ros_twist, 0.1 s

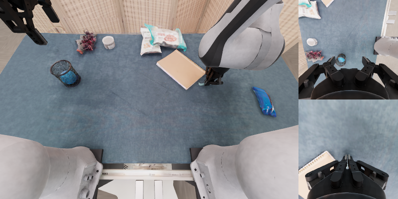R 346 -286 26, -3 1 -100, -100 -9 3, 2. L 324 244 304, -3 0 -100, -100 0 3, 85. Camera 20 -9 511, 44 -1 -90, -1 -100 0

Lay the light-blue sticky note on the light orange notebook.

right_twist: {linear: {x: 0.006, y: 0.006, z: 0.102}, angular: {x: 0.00, y: 0.00, z: 0.20}}
right_gripper: {position: 0.000}
left_twist: {linear: {x: 0.000, y: 0.000, z: 0.000}, angular: {x: 0.00, y: 0.00, z: 0.00}}
left_gripper: {position: 0.085}
